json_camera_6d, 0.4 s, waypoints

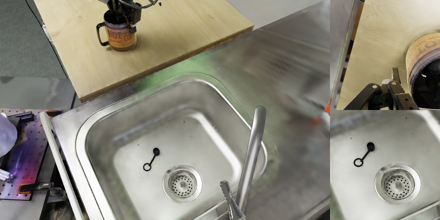R -112 -251 780, 10 61 79, -73 -49 48, 40. Camera 610, 0 -53 -85
{"arm": {"position": [-0.112, -0.251, 0.780], "rotation": [-0.676, 0.621, -0.396, -0.730, -0.491, 0.476], "gripper": 0.040}}

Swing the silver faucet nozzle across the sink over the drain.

{"arm": {"position": [-0.081, -0.261, 0.703], "rotation": [-0.682, 0.621, -0.387, -0.724, -0.497, 0.478], "gripper": 0.080}}
